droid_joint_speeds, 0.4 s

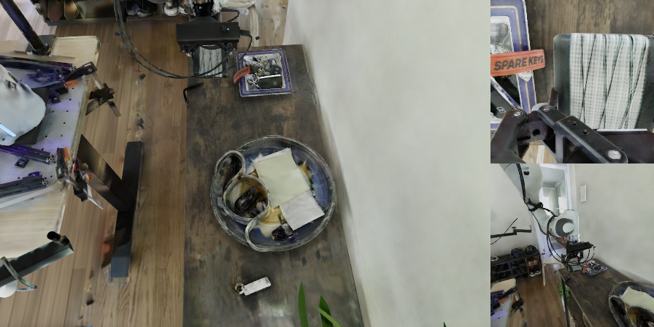R joints -14 19 25 -132 -15 149 -68, 511 109 68, -1 1 -100, -100 1 1, 83. Camera 564 -526 700, 3 45 -89, 100 -6 0

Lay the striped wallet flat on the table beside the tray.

[-0.33, 0.11, -0.13, 0.17, 0.02, -0.05, -0.49, 0.53]
